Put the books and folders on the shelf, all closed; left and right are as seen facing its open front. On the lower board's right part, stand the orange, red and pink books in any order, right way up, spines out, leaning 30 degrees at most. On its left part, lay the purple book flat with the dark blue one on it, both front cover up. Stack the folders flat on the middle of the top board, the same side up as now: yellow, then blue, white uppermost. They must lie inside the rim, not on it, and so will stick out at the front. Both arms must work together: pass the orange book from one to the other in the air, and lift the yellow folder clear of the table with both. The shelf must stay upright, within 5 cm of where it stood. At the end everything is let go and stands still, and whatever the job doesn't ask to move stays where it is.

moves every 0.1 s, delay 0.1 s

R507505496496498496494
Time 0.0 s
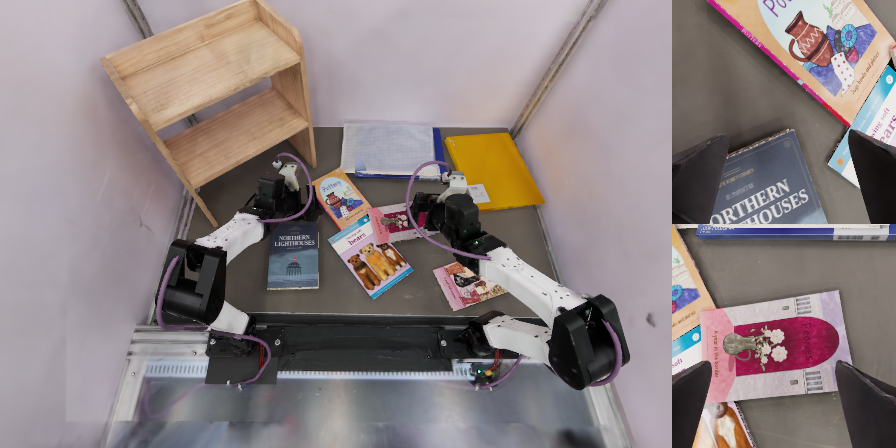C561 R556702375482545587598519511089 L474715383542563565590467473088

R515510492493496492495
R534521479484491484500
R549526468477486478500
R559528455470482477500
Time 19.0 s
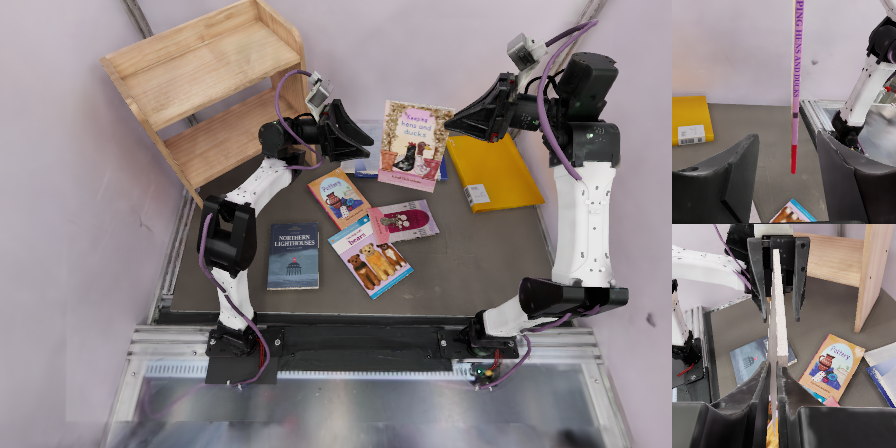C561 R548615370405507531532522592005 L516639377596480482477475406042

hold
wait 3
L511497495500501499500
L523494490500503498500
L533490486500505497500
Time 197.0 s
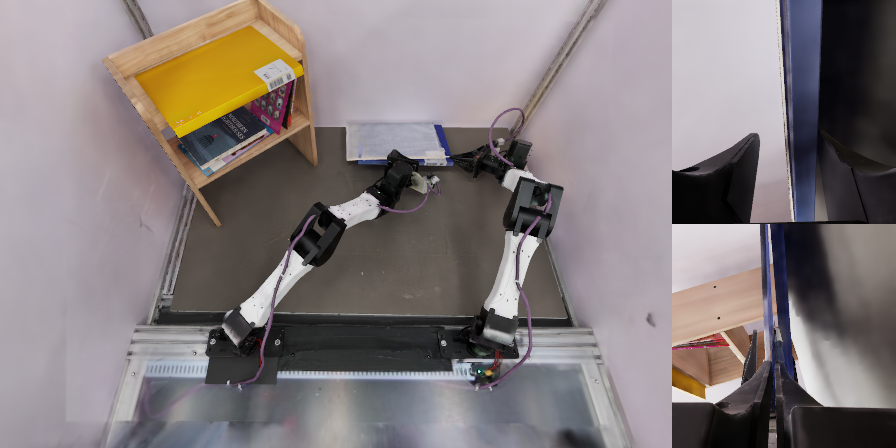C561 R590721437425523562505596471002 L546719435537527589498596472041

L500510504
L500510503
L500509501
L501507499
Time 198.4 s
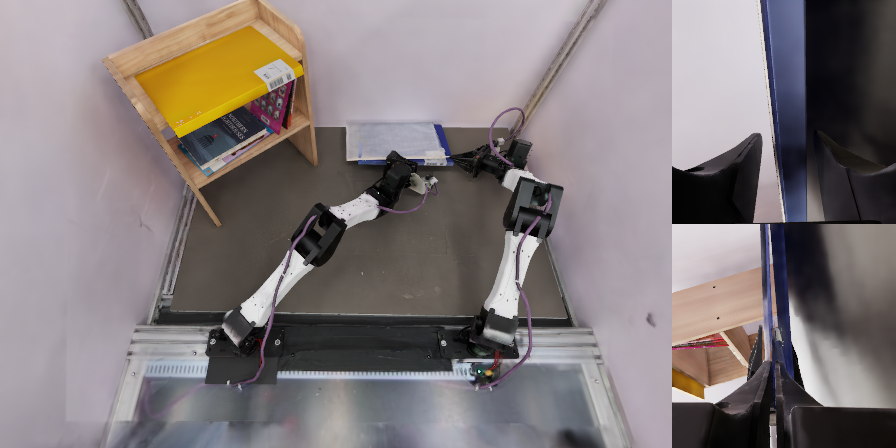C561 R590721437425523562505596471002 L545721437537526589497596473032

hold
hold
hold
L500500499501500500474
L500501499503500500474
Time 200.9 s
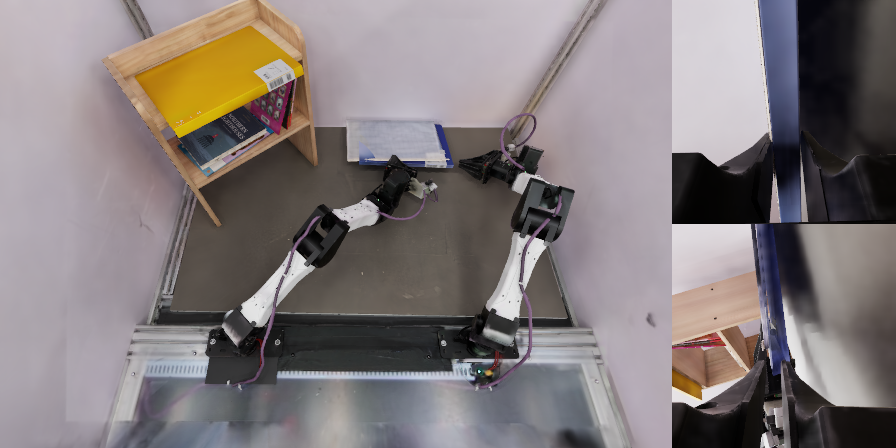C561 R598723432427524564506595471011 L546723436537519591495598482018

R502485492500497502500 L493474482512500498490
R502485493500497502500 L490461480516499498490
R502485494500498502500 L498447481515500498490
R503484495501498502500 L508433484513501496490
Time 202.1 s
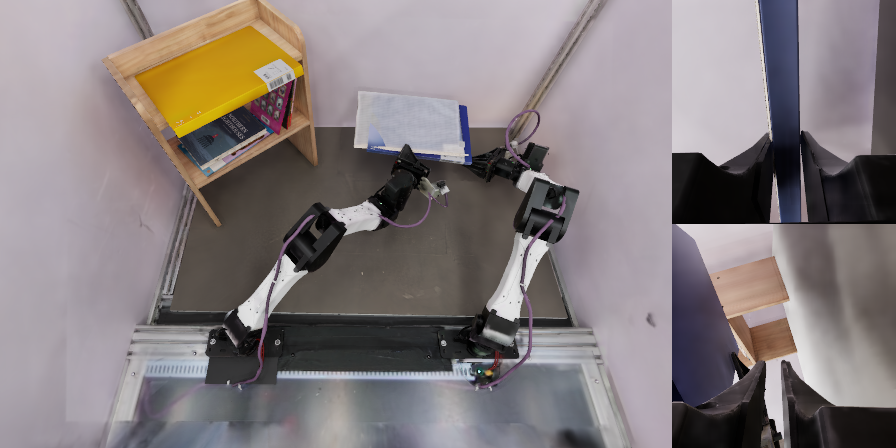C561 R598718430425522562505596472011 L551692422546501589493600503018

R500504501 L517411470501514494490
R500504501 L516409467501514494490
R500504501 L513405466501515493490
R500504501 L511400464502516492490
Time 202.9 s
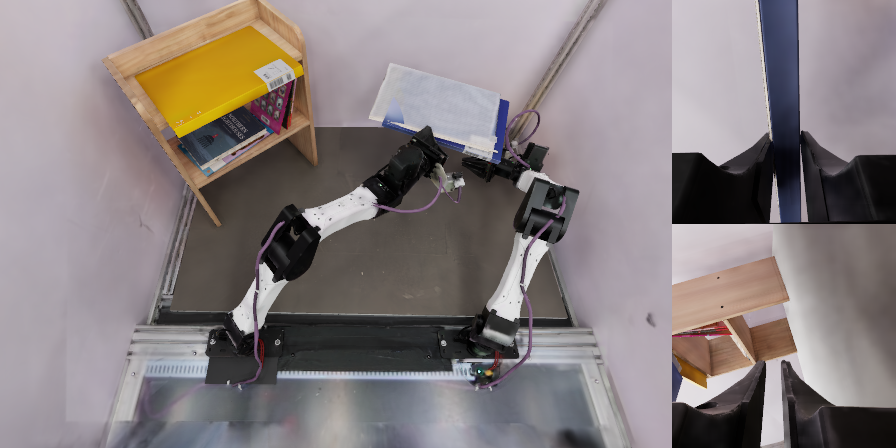C561 R598718430425522562505596472011 L558662409566505575490599501018

R500504501 L487390459504513490490
R500503501 L483393459504512490490
R500504501 L475398461505509492490
R500503501 L469401463507506494490
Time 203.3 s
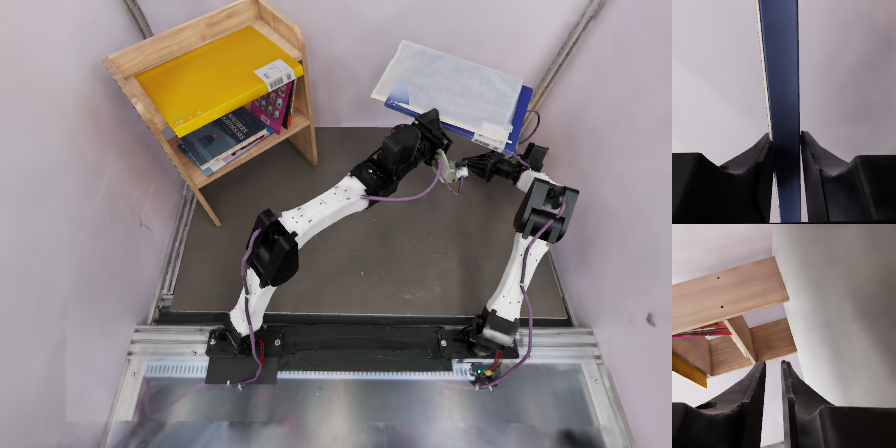C561 R598718430425522562505596472011 L556641402573503568492600504018

R501503501 L458407468508500496490
R501502501 L450410473509495497490
L439417480506489495490
L432423484503485492490
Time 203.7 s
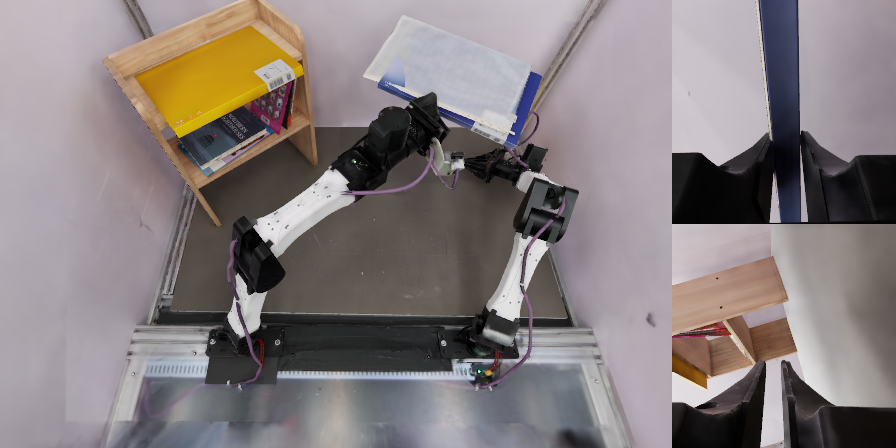C561 R598719430425523562505596471011 L550626396575503566490599508018

L424431490500480489490
R500498501 L417437495499476488490
L413443497499473487490
L411447497499472487490
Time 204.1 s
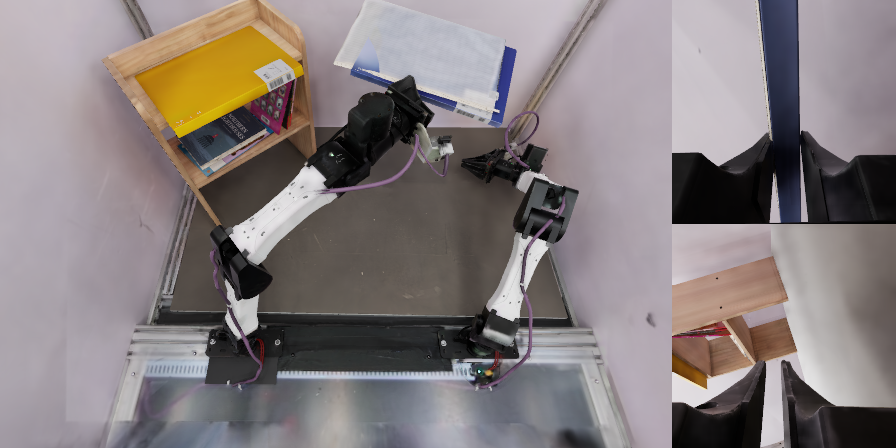C561 R598719430425523562505596471011 L536614394565502576488599507018

L411452496500472488490
L411454495501471488490
L410457494502471489490
L410459493502470489490
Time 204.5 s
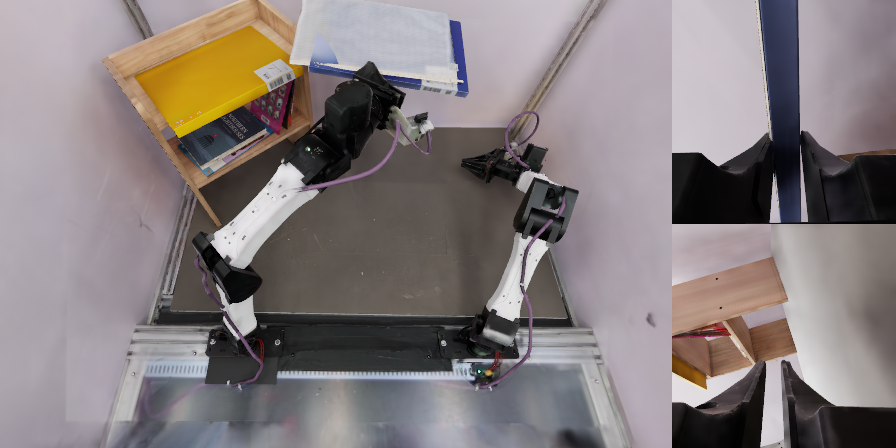C561 R598719430425523562505596471011 L513608398541503591487599502018

L409461491502470489490
L409463489503470489490
L410467487503470490490
L411470485503469490490
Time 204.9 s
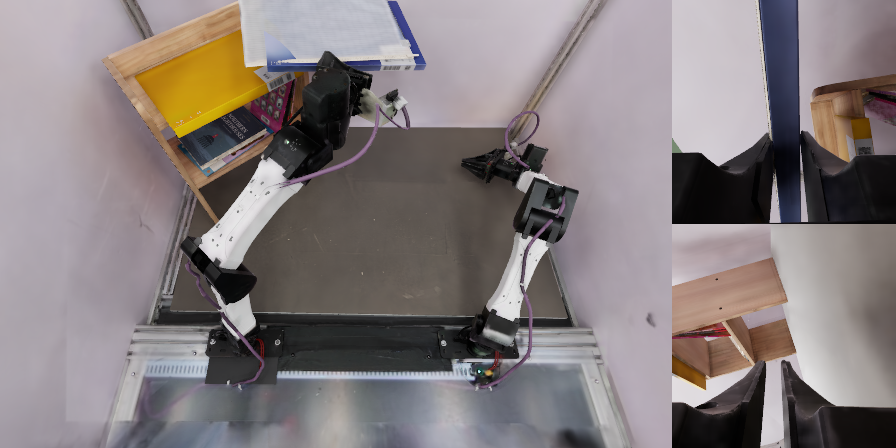C561 R599719430425523562505596472011 L492604401515504599487599498018

L414473484504470490490
L418475482504472489490
L429479482504475490490
L438481481504479490490
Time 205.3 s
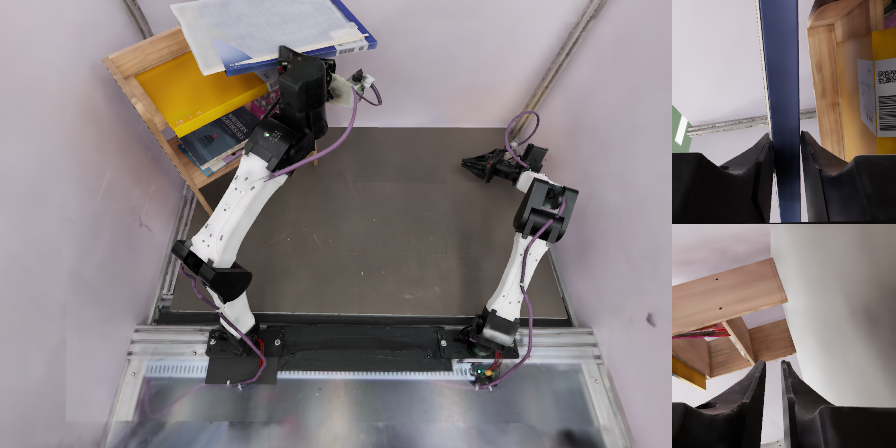C561 R599719430425523562505596472011 L471602402488504599488599495018

L452480480505484490490
L463482481505488491490
L473482481505492491490
L481483482506495492490
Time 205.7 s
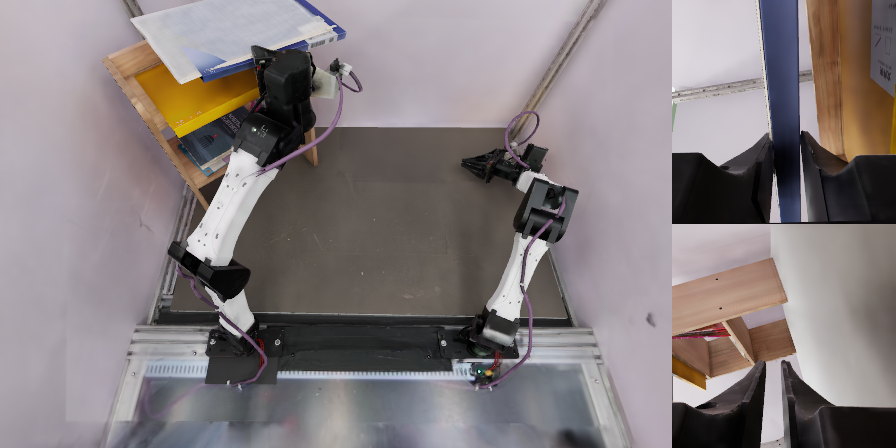C561 R599719430425523562505596472011 L460601402473504596490599493018

L484483483506496492490
L486483484506497492490
L486483484506497492490
L486484485506497492490
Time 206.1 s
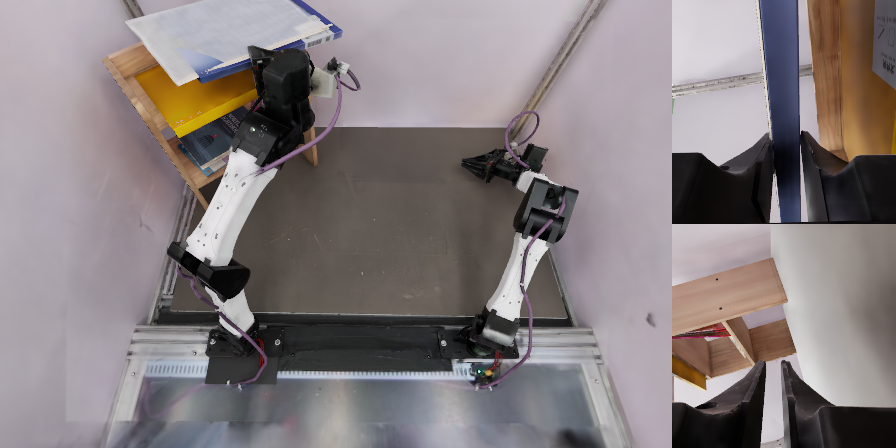C561 R599719430425523562505596472011 L459601401472504596491599493018

L487484485505498493490
L489485487504498495490
L493490492503499497490
L498498498
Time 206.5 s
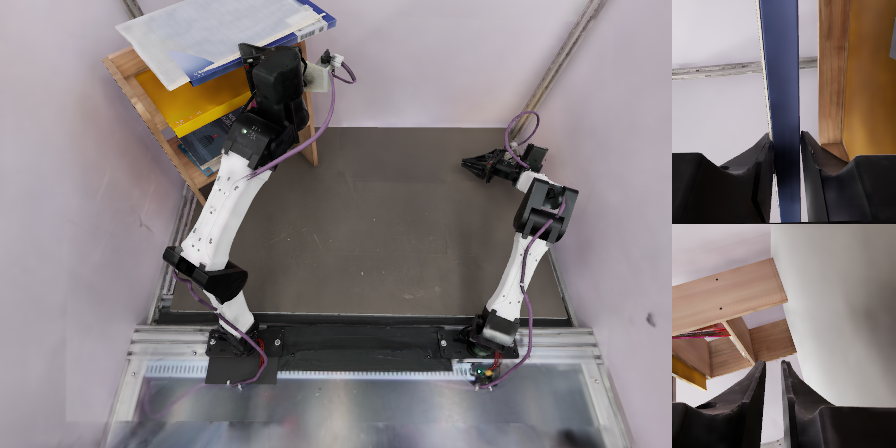C561 R599719430425523562505596472011 L456596397470501595498600498018

L503506504
L506510508497501502490
L507510509497501502490
L507510509497501502490
L507510508497501502490
L506509508497501502490
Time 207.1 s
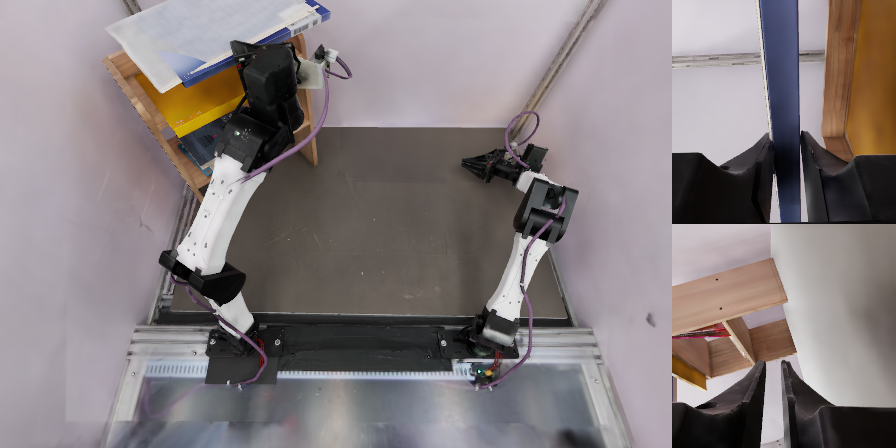C561 R599719430425523562505596472011 L454594395468500595500600500018

L505508507498501502490
L504506505
L502503502
hold
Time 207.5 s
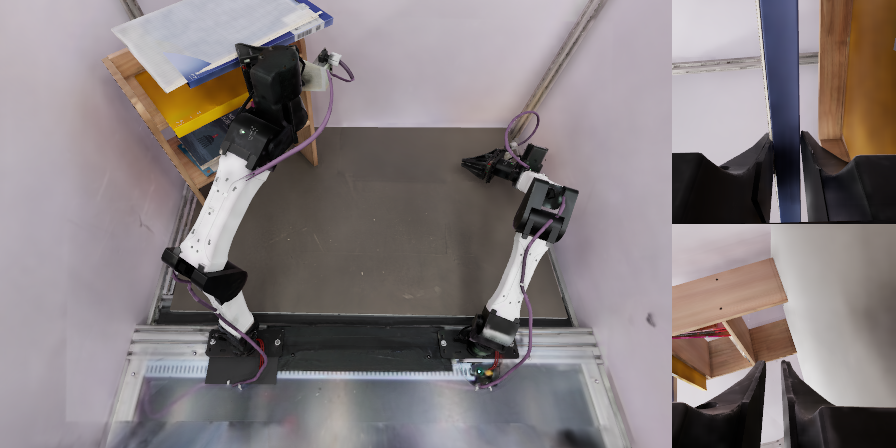C561 R599719430425523562505596472011 L455597397469502595498600498018

L500497499
L500497499
L500497499
L499497499
L499497499
L499496498
L499496498
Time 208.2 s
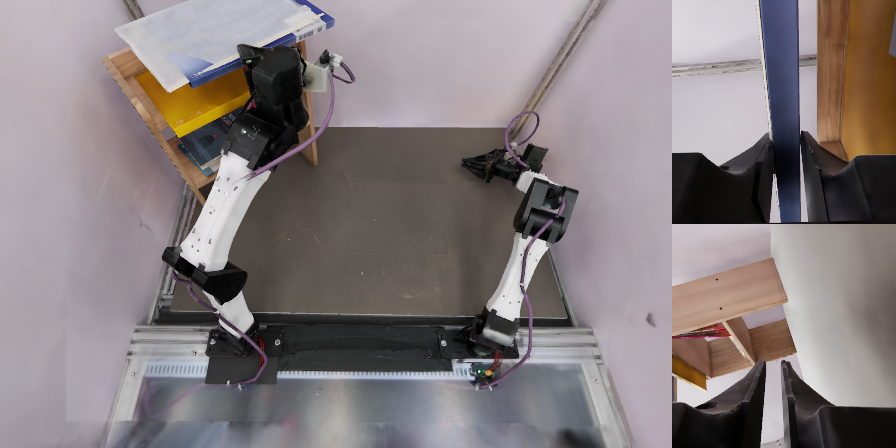C561 R599719430425523562505596472011 L456597398469502595498600497018

L498496498
L498497498
L498497498
L498501498501498499490
L497506499501497498490
L497514499502497496490
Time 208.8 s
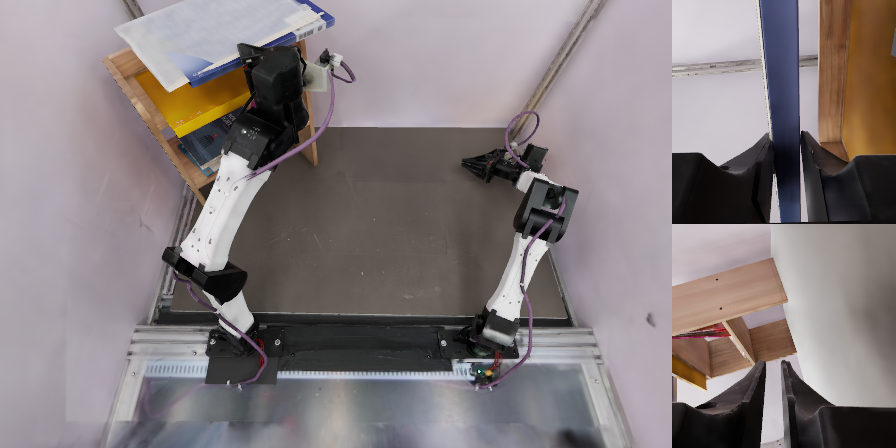C561 R599719430425523562505596472011 L456597398469501595498600498018

L496520499503498494490
L493522496504498491490
L491518495506498488490
L491515494508498487490
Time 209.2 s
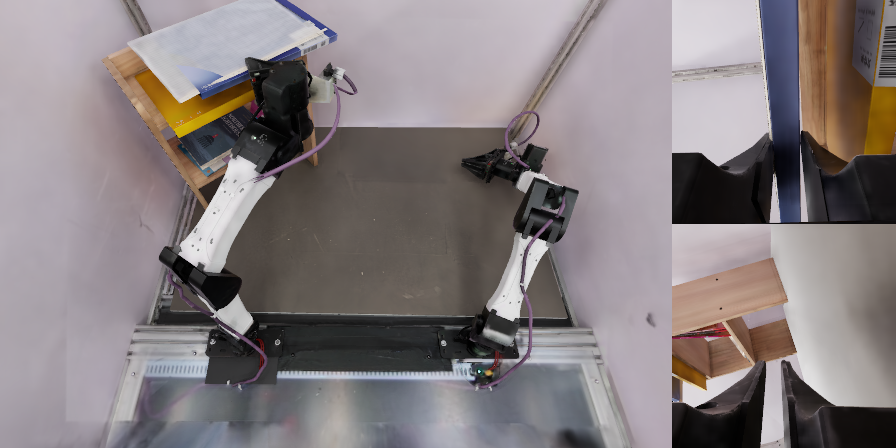C561 R599719430425523562505596472011 L457607400469504595498600495018

L493515494509498487490
L494514494508498489490
L494511494507499490490
L489505491506499493490
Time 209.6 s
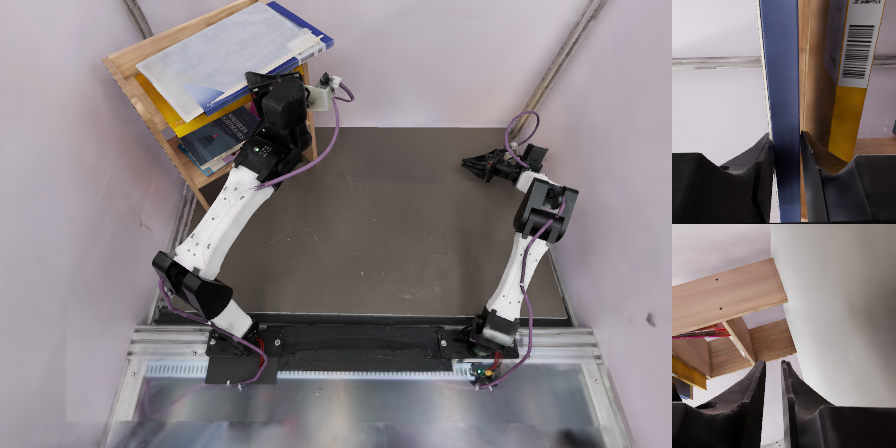C561 R599719430425523562505596472011 L455613399468502595506600500018

L484503487504499495490
L478500482503499496490
L475498480502499496490
L478497481502500497490
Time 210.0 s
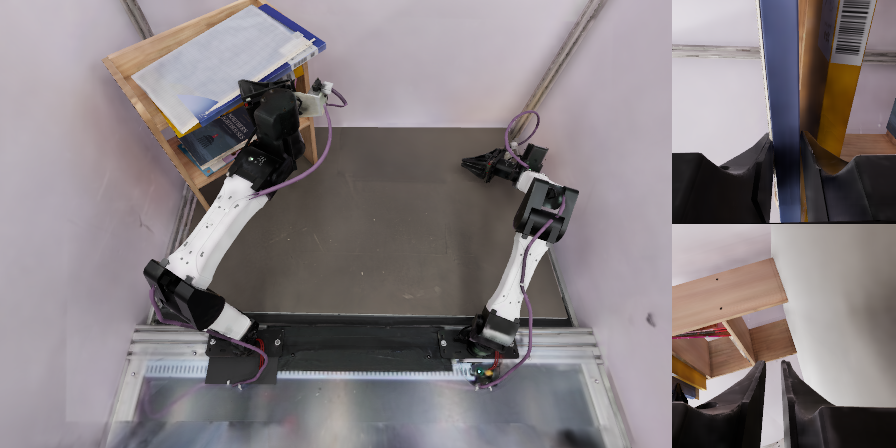C561 R599719430425523562505596472011 L452615396467501594509600502018

L483498485
L490502491498500500490
L492504496496498502490
L494507499494497504490
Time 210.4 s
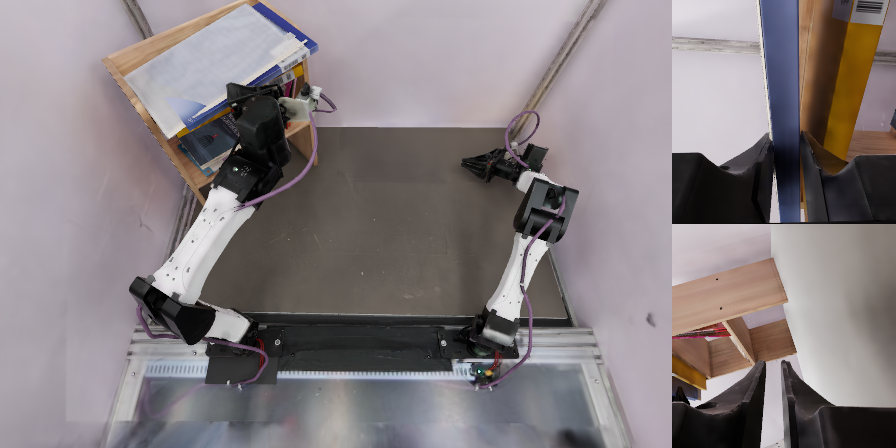C561 R599719430425523562505596472011 L447613392470499595511599504018

L496508499493497506490
L498509501491497506490
L500510503490497507490
L500512503490497506490
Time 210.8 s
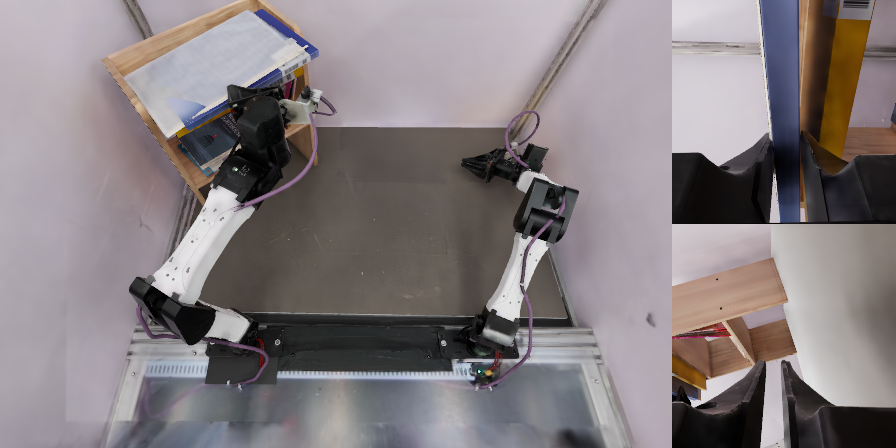C561 R599719430425523562505596472011 L447615392470502595507600500018

L500512502492498505490
L499511501494498503490
L499509500496498502490
L499505500497498502514
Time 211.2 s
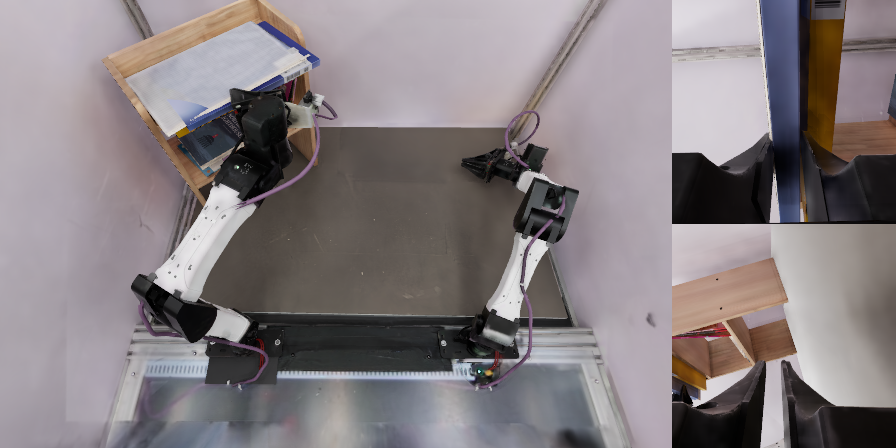C561 R599719430425523562505596472011 L447617392469506595504600495018

L499502501497498502512
L499501501496498501529
L498500500495498500519
L498502500494498500527
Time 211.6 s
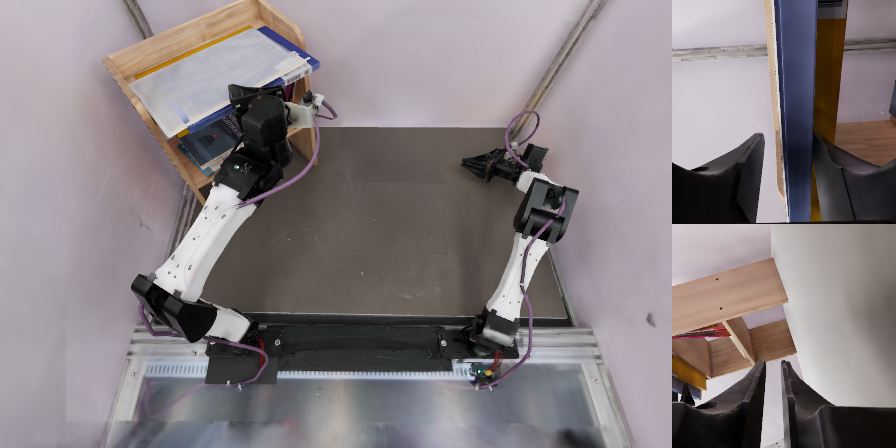C561 R599719430425523562505596472011 L447616392469505595504600496040

L499510501493498500515
L500519502492498500516
L501522502492498501507
L501523501493498501505
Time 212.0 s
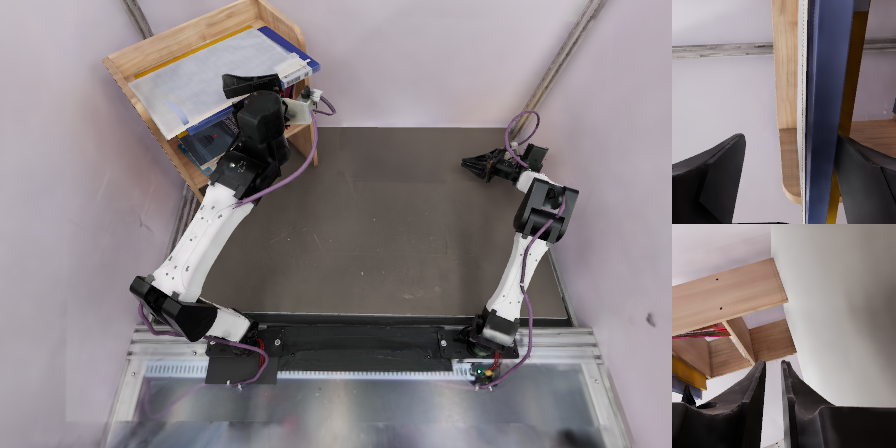C561 R599719430425523562505596472011 L447614391469505595505600496064

L501525501492498501500
L502526500492498501500
L502523498493498501500
L505521489493498501500
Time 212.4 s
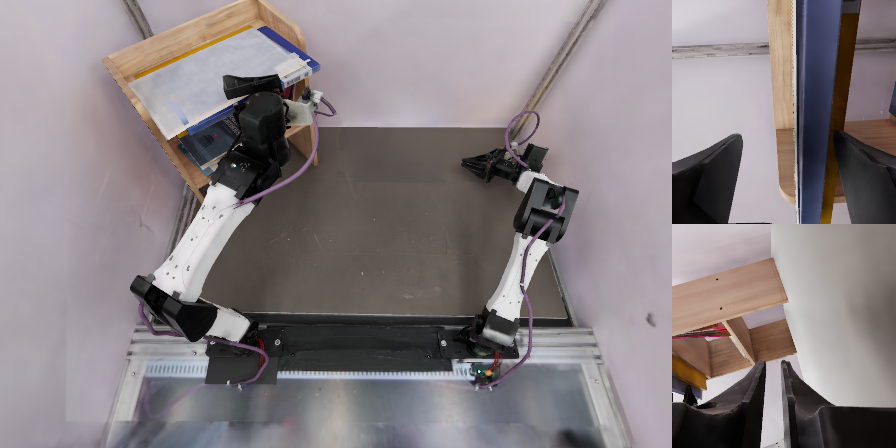C561 R599719430425523562505596472011 L447615392469506595506600495067

L507519480494498501500
L511518470494498501500
L511518465494498501500
L508519470494497502495
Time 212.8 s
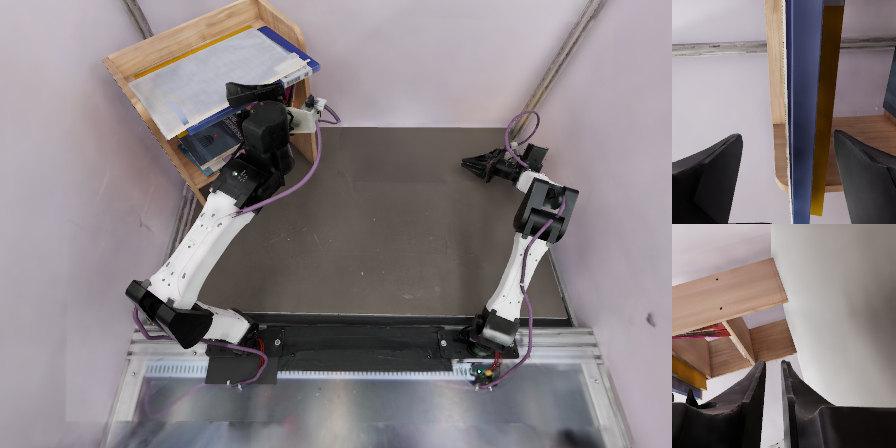C561 R599719430425523562505596472011 L449616386470506595507600496067

L505521478492497503495
L502523489492496504500
L502524496491497505500
L502524499491497505500
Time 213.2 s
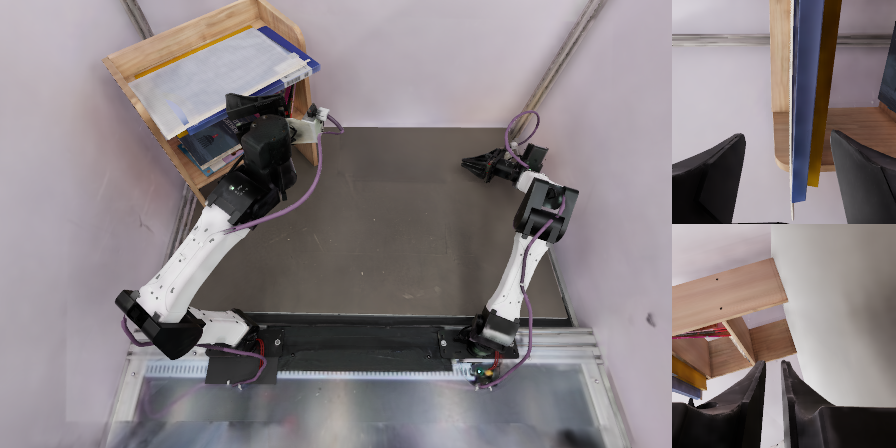C561 R599719430425523562505596472011 L450615379469505595508600497062

L503522500492498504500
L503520500492498504500
L504520500492499504500
L504519500492499504500
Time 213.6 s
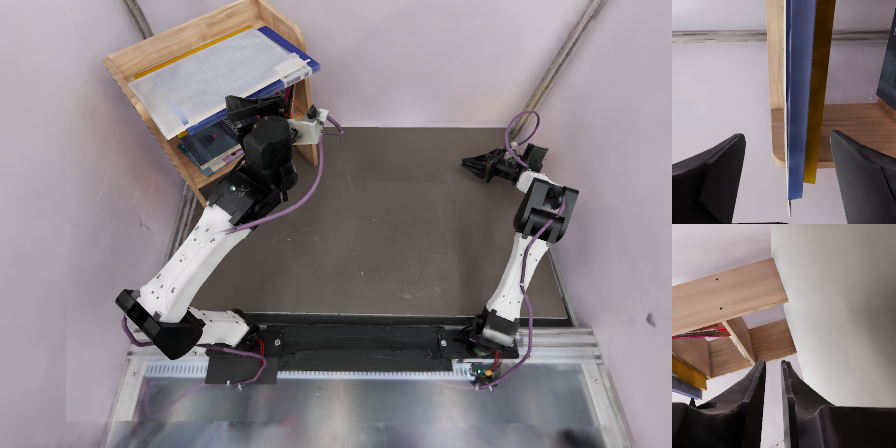C561 R599719430425523562505596472011 L450616379468506594508600496062

L504517501493500504500
L502512502495500504500
L502508503496500503500
L502504502
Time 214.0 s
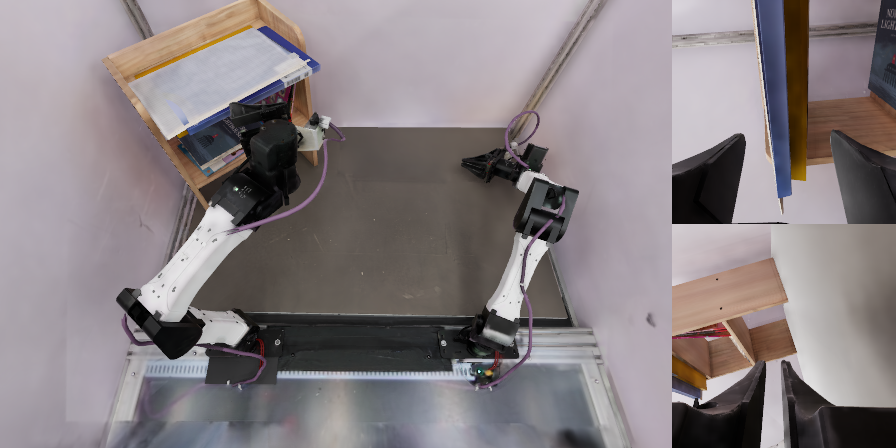C561 R599719430425523562505596472011 L451620379467510594505599491062

hold
L499496500
L499494499
L499494499
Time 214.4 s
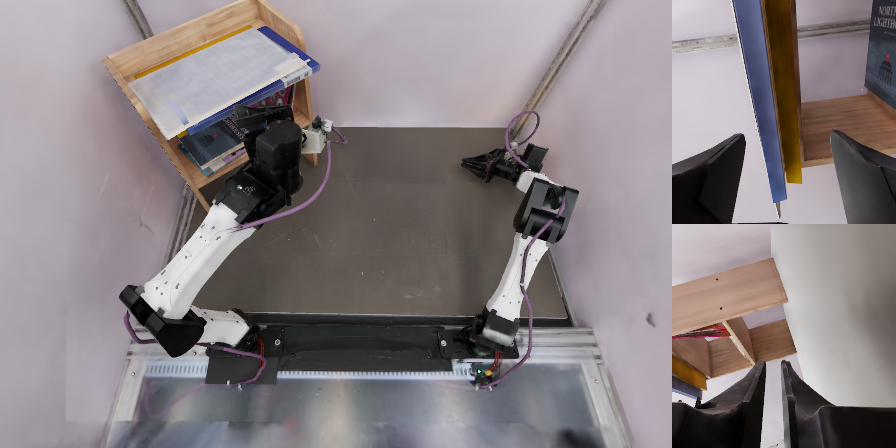C561 R599719430425523562505596472011 L451622379467512594503599488062

L499494499
L499494499
L499494499
L499494499
L499494499
L499495499
L499497499
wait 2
